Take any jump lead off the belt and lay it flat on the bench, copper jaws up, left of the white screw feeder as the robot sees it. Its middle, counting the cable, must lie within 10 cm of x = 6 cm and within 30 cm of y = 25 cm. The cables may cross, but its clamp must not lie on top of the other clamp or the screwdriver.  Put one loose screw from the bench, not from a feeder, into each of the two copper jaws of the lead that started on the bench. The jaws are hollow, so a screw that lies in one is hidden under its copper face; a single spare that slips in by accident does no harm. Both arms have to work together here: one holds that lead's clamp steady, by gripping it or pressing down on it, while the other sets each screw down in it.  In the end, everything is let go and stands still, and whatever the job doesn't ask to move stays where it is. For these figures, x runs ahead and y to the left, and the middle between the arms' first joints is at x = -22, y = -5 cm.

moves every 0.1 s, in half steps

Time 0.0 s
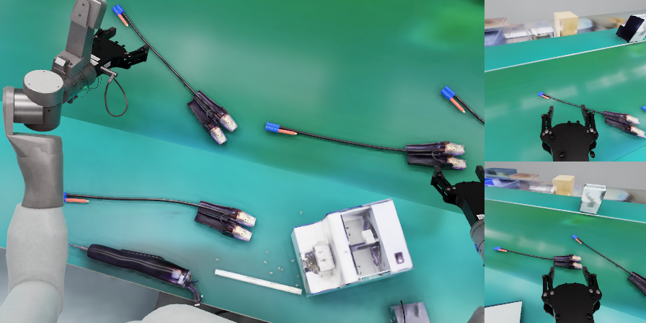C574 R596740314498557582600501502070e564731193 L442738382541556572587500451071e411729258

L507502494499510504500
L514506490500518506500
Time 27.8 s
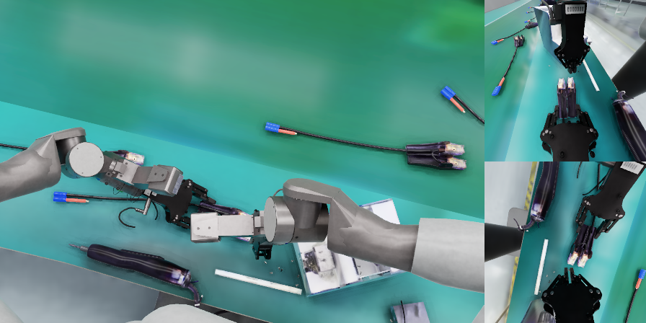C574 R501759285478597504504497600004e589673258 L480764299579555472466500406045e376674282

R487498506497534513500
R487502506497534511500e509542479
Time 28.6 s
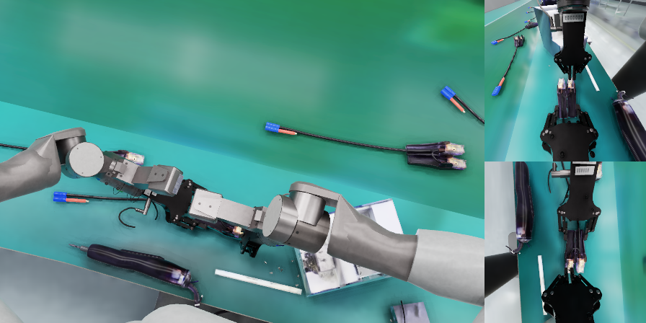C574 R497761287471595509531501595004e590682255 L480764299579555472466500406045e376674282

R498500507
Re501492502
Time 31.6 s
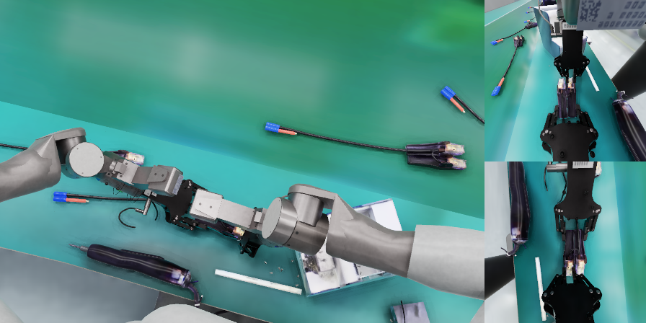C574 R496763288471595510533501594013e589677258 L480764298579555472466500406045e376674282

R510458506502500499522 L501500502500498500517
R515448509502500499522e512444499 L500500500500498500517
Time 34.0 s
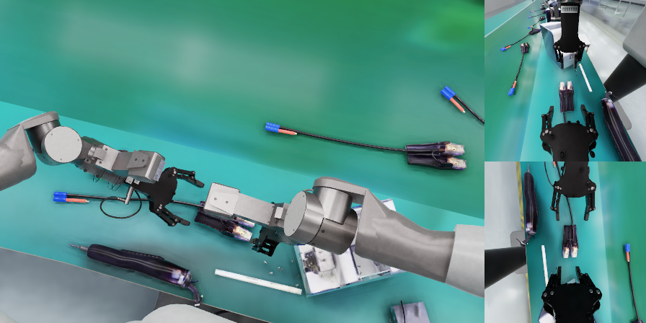C574 R504746287471595511533499594035e595660254 L474750301579555472466500406070e370668275

hold
hold
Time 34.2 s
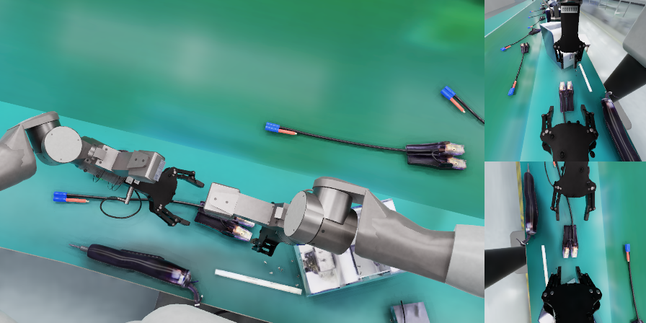C574 R504746287471595511533499594035e595660254 L474750301579555472466500406070e370668275

done
